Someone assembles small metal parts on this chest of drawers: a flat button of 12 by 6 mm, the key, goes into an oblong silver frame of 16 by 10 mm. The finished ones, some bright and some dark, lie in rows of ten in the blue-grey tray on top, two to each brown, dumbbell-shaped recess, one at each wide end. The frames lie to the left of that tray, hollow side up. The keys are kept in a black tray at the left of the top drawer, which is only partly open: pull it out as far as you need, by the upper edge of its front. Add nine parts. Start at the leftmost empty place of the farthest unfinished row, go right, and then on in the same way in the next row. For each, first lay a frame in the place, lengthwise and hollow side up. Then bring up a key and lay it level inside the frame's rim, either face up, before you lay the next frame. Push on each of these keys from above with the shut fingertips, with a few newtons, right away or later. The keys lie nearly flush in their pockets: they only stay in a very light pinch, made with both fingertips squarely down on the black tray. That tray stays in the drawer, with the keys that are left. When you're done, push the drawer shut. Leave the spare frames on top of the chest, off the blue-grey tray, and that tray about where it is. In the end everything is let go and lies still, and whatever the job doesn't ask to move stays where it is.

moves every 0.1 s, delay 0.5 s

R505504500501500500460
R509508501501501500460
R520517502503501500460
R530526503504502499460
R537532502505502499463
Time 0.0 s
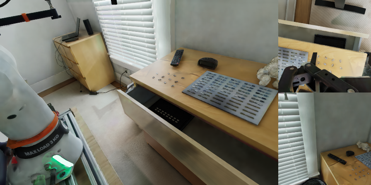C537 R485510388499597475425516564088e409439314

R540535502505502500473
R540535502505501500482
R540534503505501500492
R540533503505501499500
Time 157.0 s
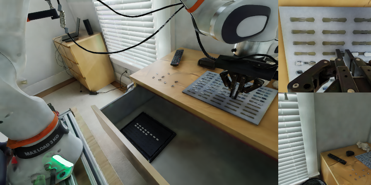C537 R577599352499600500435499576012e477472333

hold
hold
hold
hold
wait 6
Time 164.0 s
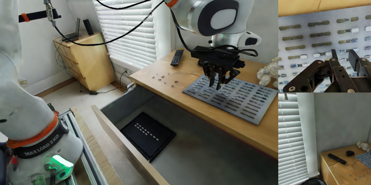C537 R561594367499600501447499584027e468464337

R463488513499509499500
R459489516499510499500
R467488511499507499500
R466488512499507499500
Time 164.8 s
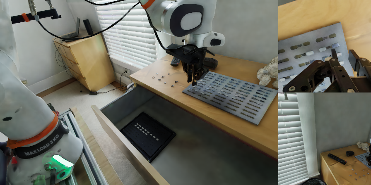C537 R542595380499600501461499592027e459458341

R467489512499508499500
R466490513499508499500
R471490510499507498500
R475493508499506498500
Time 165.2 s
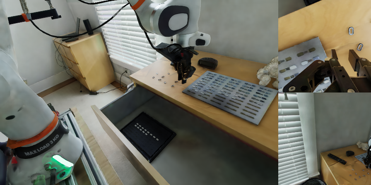C537 R533595387498600501469499595027e455456342

R480496504499506499500
R483498502499505499500
R486498501499505499500
R488498501500504499500
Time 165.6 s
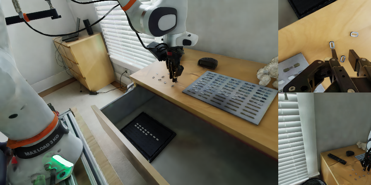C537 R526596392498600501476499597027e451454343

R491497500
R493498499
R495500498499502499500
R496502498
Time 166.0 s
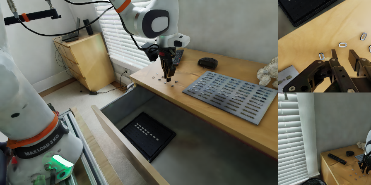C537 R520597396499600500483499598027e449454345

R497504498499502499500
R498503498
R498501498
R499498498
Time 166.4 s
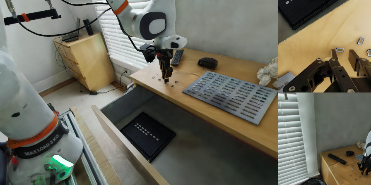C537 R518598396499600501485499599027e449454345

R499496499
R499495499
R499495499
R499495498
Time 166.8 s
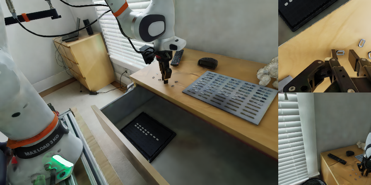C537 R517600396499600500487500599027e449454346

R499495498
R500495498
R499496498
R499497498
R498498497
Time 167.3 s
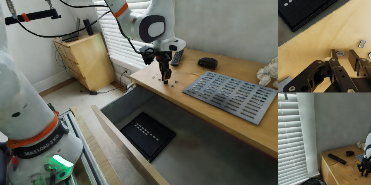C537 R517600396500600500487500599027e449454346

R498499497
R499500498
hold
hold
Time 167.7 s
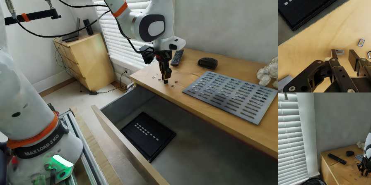C537 R517599396500600500487500599027e449454346

hold
R500503500
R500505500
R500506500
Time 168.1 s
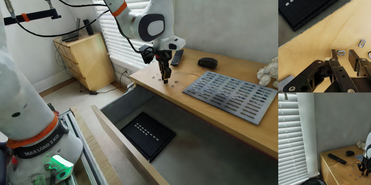C537 R517599396500600500487500599027e449454345

R501507501
R501507501
R502508502
R502508502
R502508502
R503508503
R503508503
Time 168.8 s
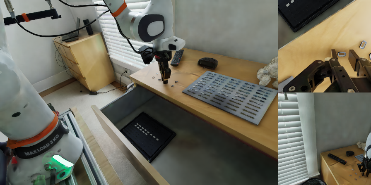C537 R517599395500600500487500599027e449454345

R503508503
R503507503
R504507504
R504505504
R503503504
R503501504
R502501503
R501501502
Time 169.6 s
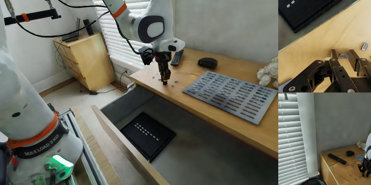C537 R516601395500600499487501599027e449454346

hold
hold
hold
R499501500501500501480
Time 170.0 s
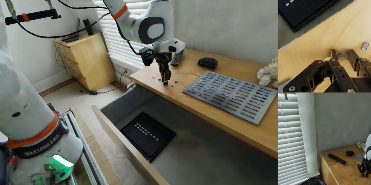C537 R517601395500600499487501599027e450455346

R499501499501500501480
R499501499500500501483
R499499497500500501493
R499498496500500501493
R499498496500500501493
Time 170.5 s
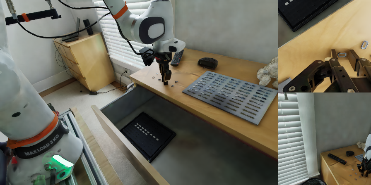C537 R517601396500600500487500599024e450455346

R499498496
R499498496
R499498496
R499498496
R499498496
R499498496
R499498497
R498498498
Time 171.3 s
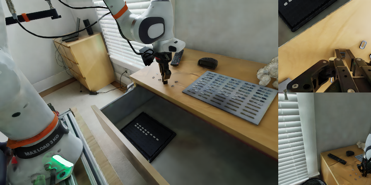C537 R517601396500600500487500599014e450455346

R497498499
R496498500
R496498500
R497498500
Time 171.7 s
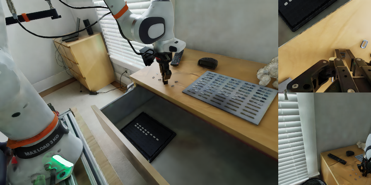C537 R518601396500600500487500599014e450455346

R497498500
R499498500
hold
hold
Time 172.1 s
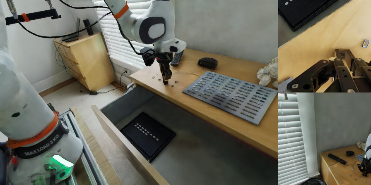C537 R518601395500600500487500599014e450455346

hold
hold
R500493500
R500488499
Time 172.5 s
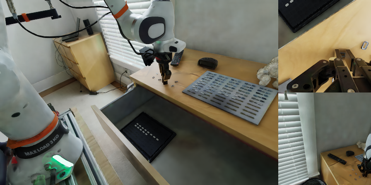C537 R517601395499600500487500599014e450455346

R501476498
R502466497
R514468488500497499490
R526474479500494499490
R530484474499493499490
R537494470498492499490
R540501471498491499490
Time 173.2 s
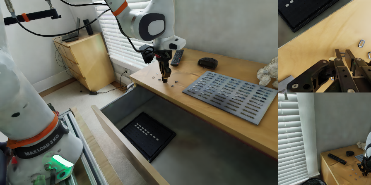C537 R517597396499600500487499599014e448453344

R543504473498490499490
R546506473498489499490
R548508473498489499490
R549510474498490499490
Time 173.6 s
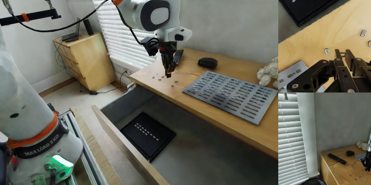C537 R523589390499600502482498598014e447450339

R549511474498490500490
R550511475498490500490
R550511476498490500490
R550511476499490500490
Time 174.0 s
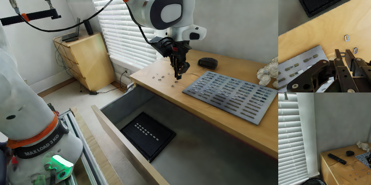C537 R533588380499600502472498596014e450451337

R550511475499489500490
R550511476499490500490
R550511476499490500490
R550512476499490500490
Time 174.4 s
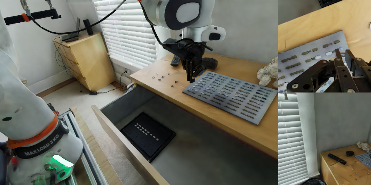C537 R545588371499600501463499593014e456454335

R549512477499490500490
R550513477499490500490
R548513479500490500490
R545513482500491500490
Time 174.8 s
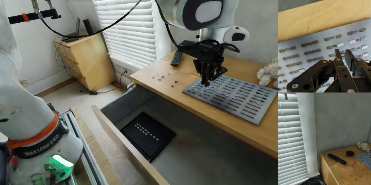C537 R555588363500600501455499590014e461457334

R536512487500493500490
R531515491499494500490
R526517494499494500490
R524518496499494500490
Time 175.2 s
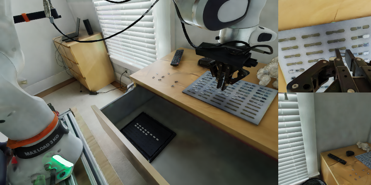C537 R568589353500600500446499584014e468462332

R522518496499495500490
R520517496499496500490
R517515497499497500490
R514516499
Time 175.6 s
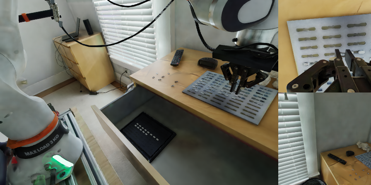C537 R575590348499600501441499581014e473466330

R512517500499497500490
R511518500499497500490
R510519500499497499490
R510516500
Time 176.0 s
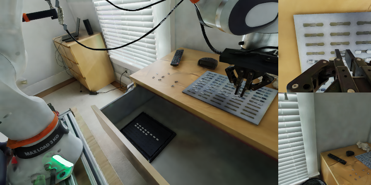C537 R578592347499600501438499578014e475469330

R511514500
R512511501
R512510501
R512510501
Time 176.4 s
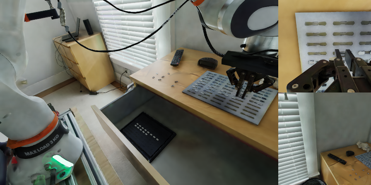C537 R579594346498600501436499577014e477470330

R511510500
R511510500
R509508499
R506505499
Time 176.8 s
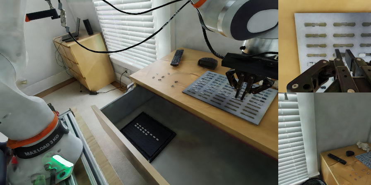C537 R579595346498600501436498577014e477471330

R503501499
hold
R499497500
R499497500
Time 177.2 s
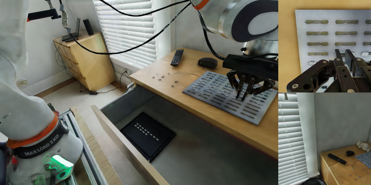C537 R581597347499600500435499576014e478473330

R498498500
R498498499
R497498499
R497498500
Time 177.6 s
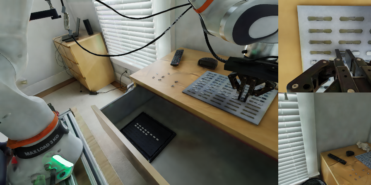C537 R582598347500600500435500576014e479474330

R497498500
R497498500
R497499500
R497499500
R497499499
R497500499
R497500499
R497500499
R498500500
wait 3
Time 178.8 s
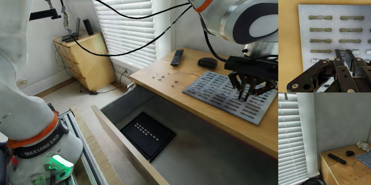C537 R582598347500600500435500576014e479474330

hold
R500502500
R500504500
R500506500
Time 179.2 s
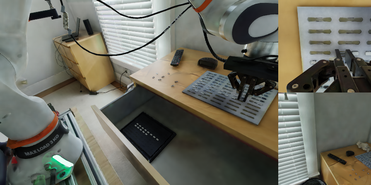C537 R581598346500600500435500576014e479473330

R501507500
R502506500
R503505501
R504505501
R504504501
R504504500
R503504500
R503504500
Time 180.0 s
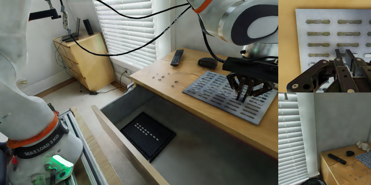C537 R580598346499600500435500576014e479473330

R502503500
R502502500
R502500500
R502499500
R503499500
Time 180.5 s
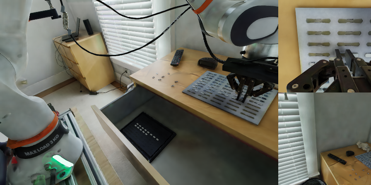C537 R581599347500600500435500576014e479474330

R502499500
R502499500
hold
hold
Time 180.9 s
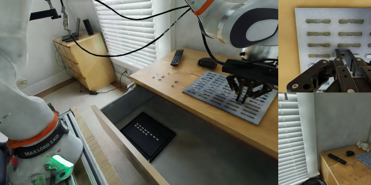C537 R581600346500600500435500576014e479474330

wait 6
R499499500500500501514
R499500500500500501509
R499500500500500501509
hold
R499494500
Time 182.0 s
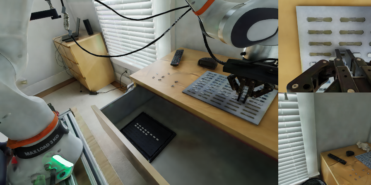C537 R582600346500600500435500576014e480474330

R499488500
R499476500
R498466500
R497463499
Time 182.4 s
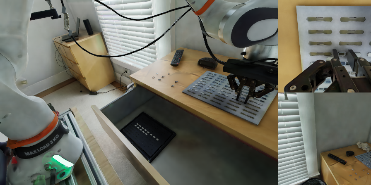C537 R582600346500600500435500576023e480474330

R495464499
R494474498
R493485497
R493493497
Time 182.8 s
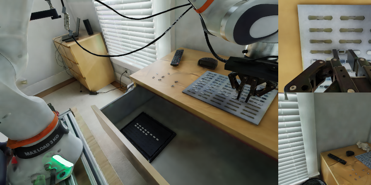C537 R583596347500600500435500576023e479474330

R493497497
R493497497
R494497497
R494497497
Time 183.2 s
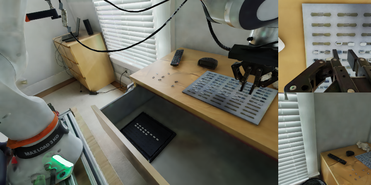C537 R583588347500600501435499576023e477471329

R494497498
R494497498
R496497499
R498498500
hold
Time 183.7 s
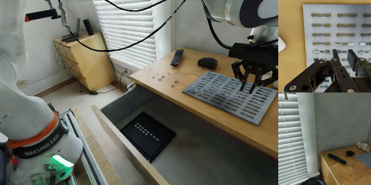C537 R583588347500600500435500576023e477470329

hold
R501501501
R502501501
R502501501
